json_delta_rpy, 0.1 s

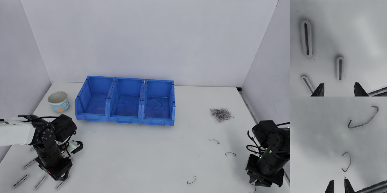R 196 -378 53, 0 2 -100, -53 -85 -2, 16. L 204 296 52, 0 2 -100, -53 -85 -2, 43. Camera -133 0 706, 76 1 -65, 2 -100 2

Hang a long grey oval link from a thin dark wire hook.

{"right": {"rotation": {"roll": 0.3, "pitch": 0.0, "yaw": 0.0}, "grip": 0.16}, "left": {"grip": 0.45}}
